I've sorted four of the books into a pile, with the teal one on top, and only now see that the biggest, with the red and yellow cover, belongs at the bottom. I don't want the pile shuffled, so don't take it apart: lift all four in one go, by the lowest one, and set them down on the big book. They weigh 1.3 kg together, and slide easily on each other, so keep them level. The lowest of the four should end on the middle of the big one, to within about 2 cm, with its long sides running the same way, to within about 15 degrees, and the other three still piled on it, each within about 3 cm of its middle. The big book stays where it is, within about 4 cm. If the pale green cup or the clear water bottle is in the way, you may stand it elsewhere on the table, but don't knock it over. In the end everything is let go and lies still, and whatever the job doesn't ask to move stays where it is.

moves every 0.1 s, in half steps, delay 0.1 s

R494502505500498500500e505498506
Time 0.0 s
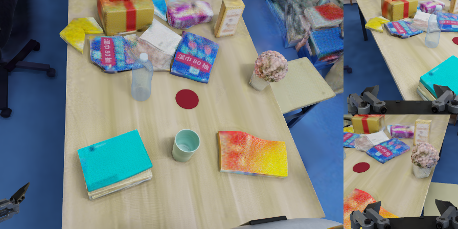C559 R651649332458558570586500551090e670622192 L434652295521559578597496477090e459619156

R478504518502492498500e518494519
R453508534504484498500e536486539
R428514547504476498500e549478558
R404522553502470498500e559470579
R384528554502466498500e563464597
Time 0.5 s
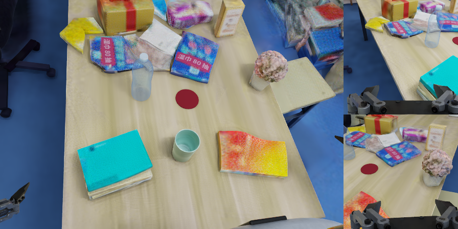C559 R637651341449556565577496564090e678618204 L434652295521559578597496477090e459619156

R368536548502464500500e562460611
R353544537502462500500e555456626
R345552522500460500500e546452638
R344558506498460500500e533450646
R350564489496464500500e519450649
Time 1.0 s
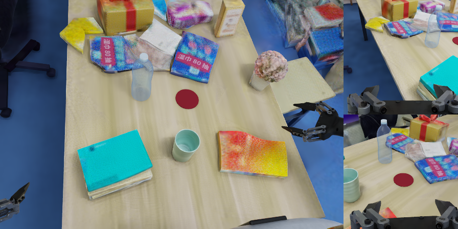C559 R598662350430555545550493586090e690607236 L434652295521559578597496477090e459619156

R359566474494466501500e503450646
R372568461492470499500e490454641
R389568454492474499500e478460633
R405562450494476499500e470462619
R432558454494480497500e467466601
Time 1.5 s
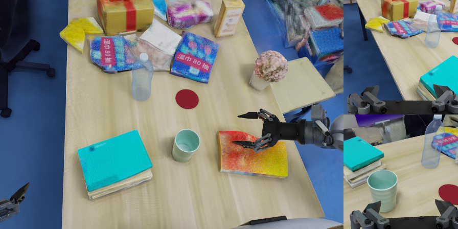C559 R566677341421557523526497596090e689597269 L434652295521559578597496477090e459619156

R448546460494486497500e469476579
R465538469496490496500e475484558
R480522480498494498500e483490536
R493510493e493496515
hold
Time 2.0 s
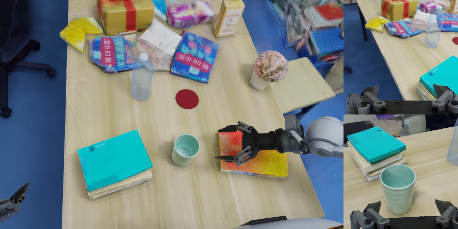C559 R558685335421559515519499598090e684592284 L434652295521559578597496477090e459619156

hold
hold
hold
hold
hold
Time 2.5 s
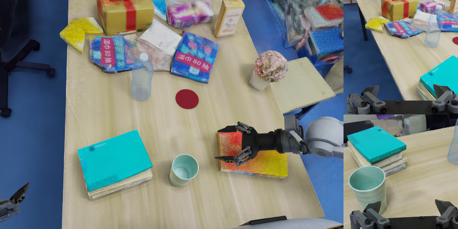C559 R558685335420559515519500598090e683592284 L434652295521559578597496477090e459619156

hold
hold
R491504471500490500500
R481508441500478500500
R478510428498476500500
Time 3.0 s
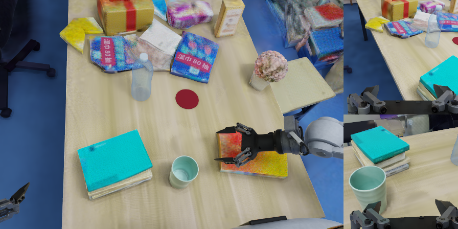C559 R557685332420559512514499599090e683592285 L434652295521559578597496477090e459619156

R480510430498476500500
R479512426498476500500
R485510447500484500500
R469522473498492500500
R451536488
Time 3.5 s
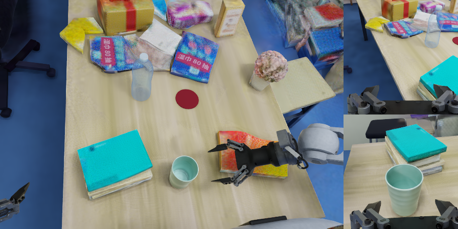C559 R550689317419558497496500600090e679592292 L434652295521559578597496477090e459619156

R447538493
R455534494
R464528497
R472522497
R478518498
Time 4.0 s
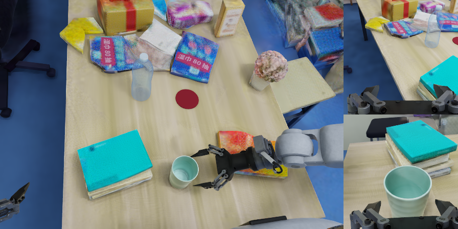C559 R539696316419558496496500600090e669595306 L434652295521559578597496477090e459619156

R482514498
R486512499
R488508499
R490508499
R494504501
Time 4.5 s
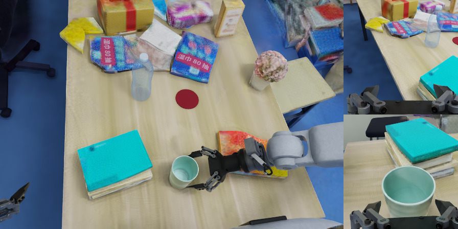C559 R535699315419558496495500600090e665597310 L434652295521559578597496477090e459619156

R494504501
R494504501
R492506499
R492506499
R496504498500500500468
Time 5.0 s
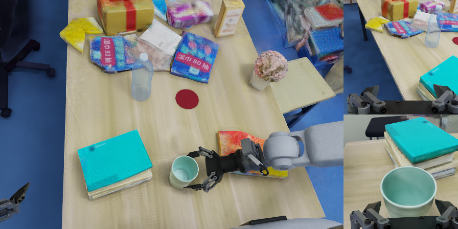C559 R533700315419558496495500600090e664598311 L434652295521559578597496477090e459619156

R500502500500500500468
R500500500500500500478
R500500500500500500485
R500500500500500500485
R500500500500500500485
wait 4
R500492500
R500484500
R500470500
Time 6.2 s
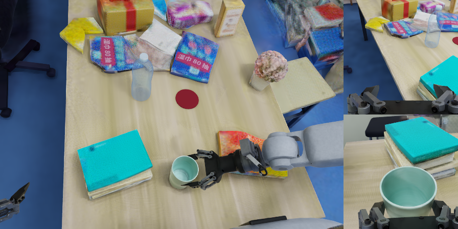C559 R533699315419558496496500600074e664597311 L434652295521559578597496477090e459619156

R500462500
R500472500
R500488498
hold
hold
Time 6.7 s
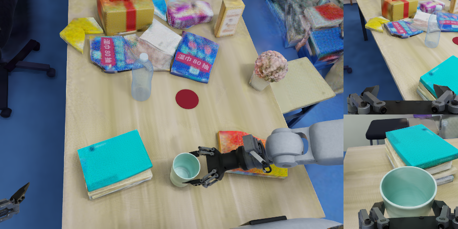C559 R533695315419558496495500600074e666595309 L434652295521559578597496477090e459619156

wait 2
R514494527500512500490
R527490554500522500490
R534488565502524500490
R519494538502514500490
R519492538500516500490
R527488554498522500490
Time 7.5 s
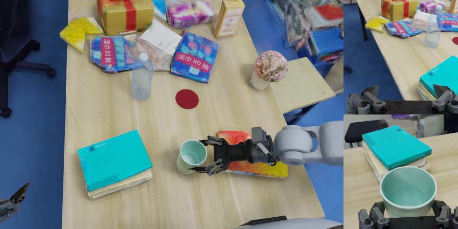C559 R539692327419558510513500599074e671594304 L434652295521559578597496477090e459619156

R532484565500524500490
R520490542502514500490
R520490544502516500490
R527488560500522500490
R532486567502524500490
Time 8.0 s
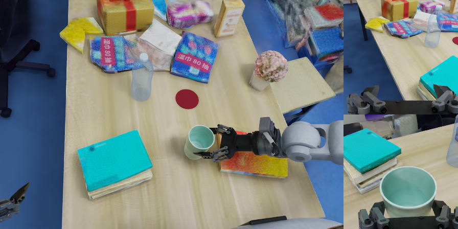C559 R546689341423558524531501595074e675594299 L434652295521559578597496477090e459619156

R520492544502514500490
R520494542500516500490
R529492558500522500490
R534490569502526500490
R522494544502516500490
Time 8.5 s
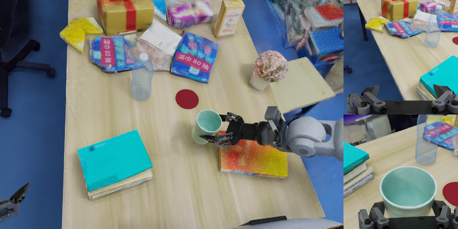C559 R553687355429558539548500588074e676593296 L434652295521559578597496477090e459619156

R520498540500514500490
R529500558500522500490
R534500571502526498490
R534504567500524498490
R530506566500524500490
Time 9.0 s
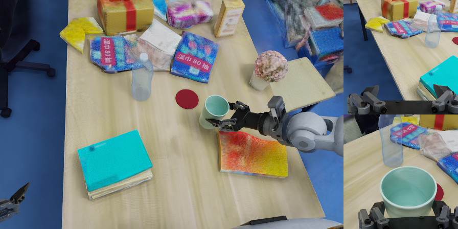C559 R559687367436559550562500578074e676594297 L434652295521559578597496477090e459619156

R532510567502524500490
R517506539502514500490
R520508540500514500490
R525512554500520500490
R530514568502524500490
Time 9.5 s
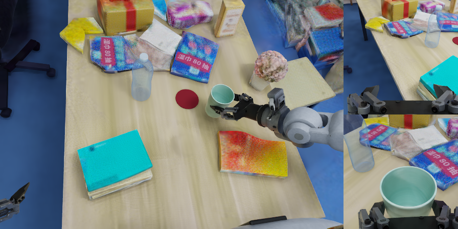C559 R566689381447559561575500566074e674595300 L434652295521559578597496477090e459619156

R518510541502514500490
R517512539500514500490
R520516544500516500490
R518516545502516500490
R517514537500514500490
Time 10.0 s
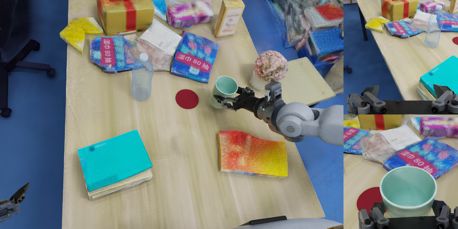C559 R573693394458559569586500552074e671597304 L434652295521559578597496477090e459619156

R508508521500506500490
R503510512
R498518504
R498520500
R500518500
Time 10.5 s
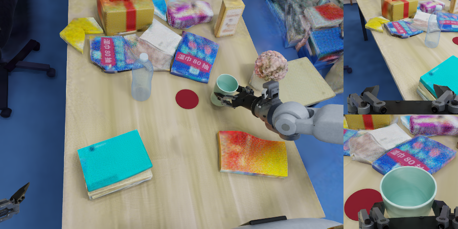C559 R574697396460559571587500549074e669599307 L434652295521559578597496477090e459619156

R500512500
R498510500
R498510502
R498512500
R500512500
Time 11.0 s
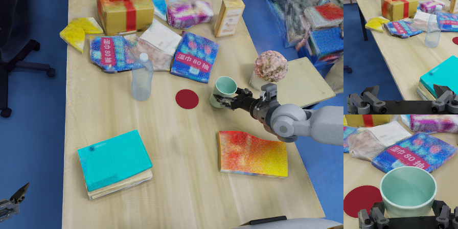C559 R574699396460559570587500549074e668600307 L434652295521559578597496477090e459619156

R498512500e489494511
R500508502e489492511
hold
hold
hold
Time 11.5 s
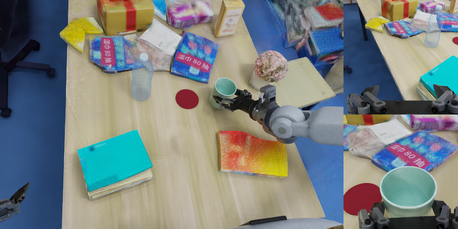C559 R574701397460558571587500549074e666600309 L434652295521559578597496477090e459619156

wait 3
R500500500500500500517
R500500500500500500517
R500500500500500500513
hold
hold
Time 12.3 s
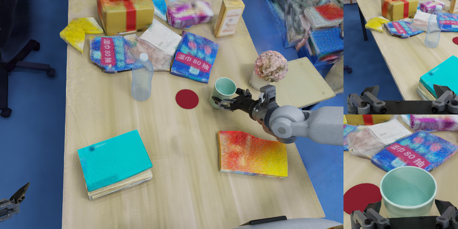C559 R574701397460559571587500549089e667599308 L434652295521559578597496477090e459619156

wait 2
R507488487
R514476475
R526458454
R531444439
R530436435
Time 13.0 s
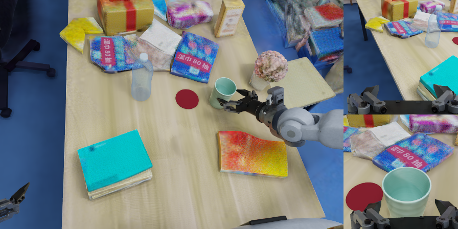C559 R578695390460559571587500549089e672597302 L434652295521559578597496477090e459619156

R528436435
R515460461
R503486486
hold
hold
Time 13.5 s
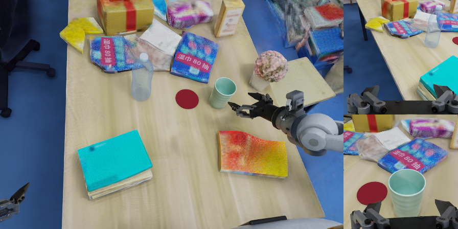C559 R583685381460558571587500549089e681594289 L434652295521559578597496477090e458618157

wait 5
L498500502e494498503
L497502510500508502500e479490510
L494506523502516502500e458480522
L489512531500520502500e439470534
L487520539500526502500e426462549
L490526547500532504500e413458564
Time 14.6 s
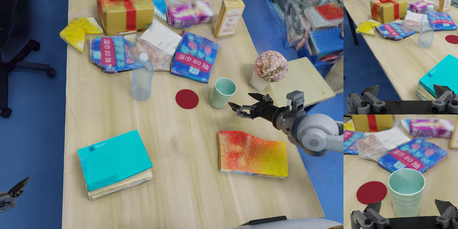C559 R583685381460558571587500549089e681594289 L433653302532558575592499461090e447613165

L492538551498536504500e409454582
L497548553497542506500e406454599
L501558554495544507500e410458616
L507568554495546507500e419464630
L514578547495550507500e430470641
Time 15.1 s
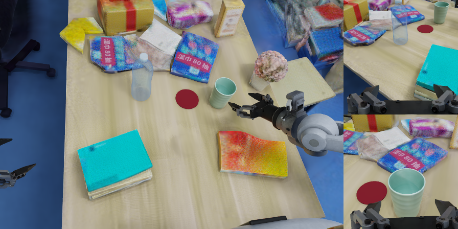C559 R583685381460558571587500549089e681594289 L435664316556560557569504428090e426603191

L518586541493550507500e443478650
L521592534493550509500e459488652
L525594528493550509500e473500651
L526590522493548509500e487510646
L524584516493546509500e500512635
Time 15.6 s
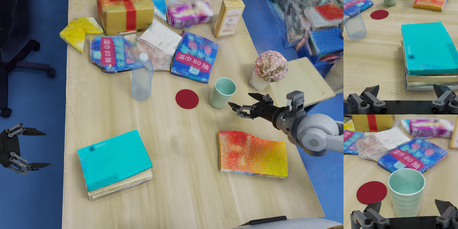C559 R583685381460558571587500549089e681594289 L444686325571567522527503404090e416600227

L521576510495542509500e509516622
L519570506495536507500e515520603
L514558503494530505500e515520583
L510542503498522504500e515516559
L504526502498512502500e509508531
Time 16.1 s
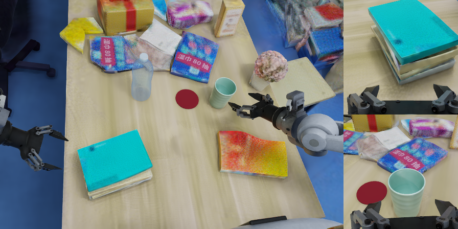C559 R583685381460558571587500549089e681594289 L449701327571570498495501400090e417604251

L498512498e503504514
L498504498
hold
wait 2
R479508488500494498500e493500513
R426530454497480492500e474504543
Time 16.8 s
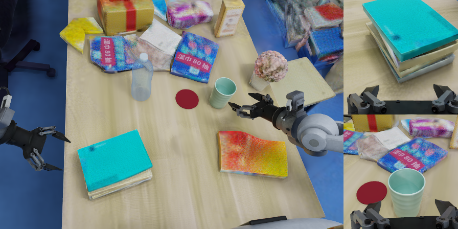C559 R582685380460558570586499550089e678595293 L449703326571571496493500400090e418605254

R359556404495460488500e449514579
R308568352493442489500e425528601
R290570308491436493500e407544607
R296556281492436499500e396560600
R322538277492440503500e399566581
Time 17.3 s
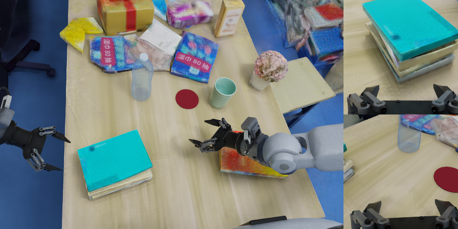C559 R537701342437565542553496585089e663601311 L449703326571571496493500400090e418605254

R365516311495452507500e413560558
R417504377495472507500e445540531
R467500449496490502500e477518512
R491498489
R496498500
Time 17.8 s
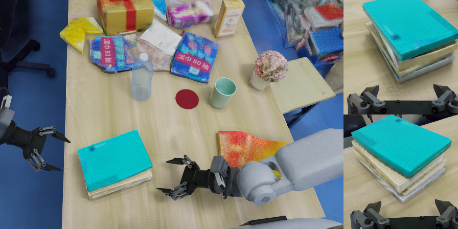C559 R518703315428564525533500595089e649611321 L449703326571571496493500400090e418605254

R496498498
hold
hold
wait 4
R494510503500498500461 L506510499500500500460
R488520503500498500461 L514520497500500500460
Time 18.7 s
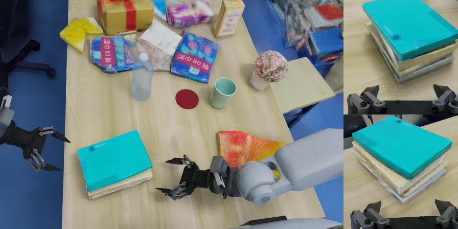C559 R518703315427564524532500595084e648611322 L449703326571571496494500400084e418604255

R487526507502500500472e458490524 L518526494500500500471
R486526505502500502491e448482529 L520524494500500500490e503490512
R491528507 L520524494e503486516
R493530509 L517524492
R489526507e459494518 L518524494
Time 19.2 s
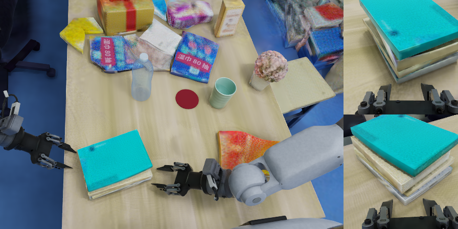C559 R514709315427564524531500595051e639610326 L453709325570571497495501400051e419604256

R488524505e454486520 L518524494
R495516507 L512516495
R495514509 L514510497
R487510509e467486511 L518508500e503488510
R483508510e459482514 L522508498e503488512
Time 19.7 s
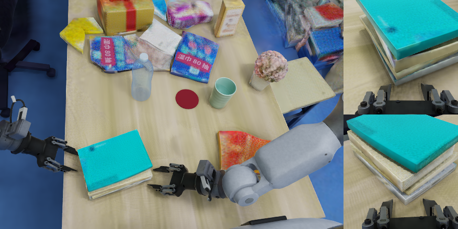C559 R511713316427564524532501595051e631610329 L457713325571571497495501400051e419604257

R487508511 L518506498
R491508511 L516506499
R493506507 L512506499
R490500505e473482508 L512502499
R490496505500498500500e471476509 L514500499
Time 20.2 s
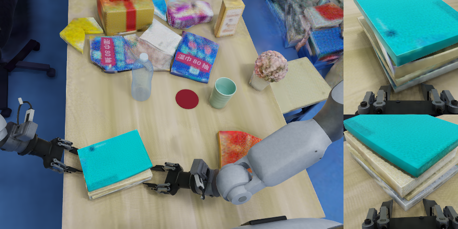C559 R508715317427564524532500595051e625608331 L460714325570571497495501400051e420603258

R490496505 L514500497
R488494505 L516500495
R486492505500498504500 L518500494500502496500
R484490503 L522498496499504494500
R482486504503498506500e484492503 L526498496499504494500
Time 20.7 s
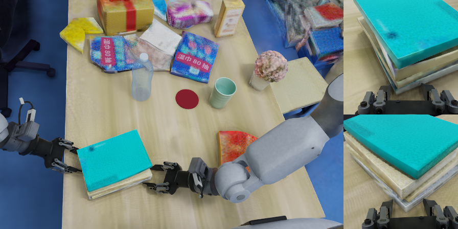C559 R507715317427564524531500595051e622606332 L460714325570571497495501400051e419603258

R484486503503498506500e482490504 L526498496
R480484504503498506500 L530498495500504496500
R478482504503498506500 L532496495499504494500
R476480504503498508500 L536496495499506494500e505494514
R476480502503498508500 L536496495499506494500e505494514
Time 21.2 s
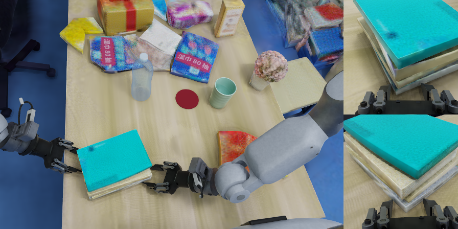C559 R507715318427564524531500595051e621605332 L460714325570571497495501400051e420603258

R474478502503498508500 L538496495499506494500
R472474502503496508500 L542494496499506492500
R470474501503496508500 L544494496499506492500
R470474501503496508500 L542494496501506492500
R470474499501496508500 L542494496501506492500
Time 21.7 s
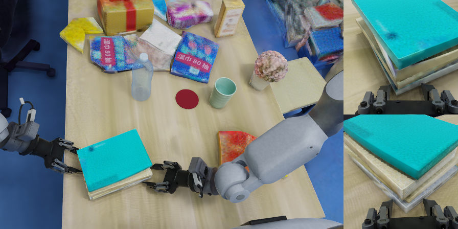C559 R507715318427564524531500595052e621605332 L460714325570571497495501400052e420602259

R470474499501496510500 L542494496499506492500
R470474499503496510500 L542494496499504492500
R470474499503496510500 L542494496499504492500
R470474499503496508500 L542494496499504492500
R470474499501496508500 L542494496499506492500
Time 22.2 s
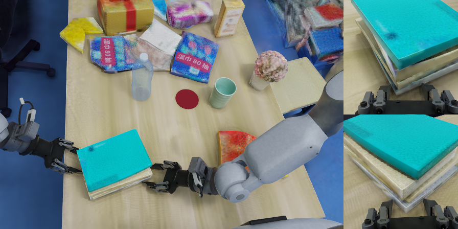C559 R507715318427564525532500595052e621605332 L460714325570571497495501400052e420602259

R470474499501496508500 L542494496501506492500
R470474499503496510500 L542494496501504492500
R472474498503496510500 L542494496499504492500
R472474497503496508500 L542494496499506492500
R472474497501496508500 L542494496499506492500
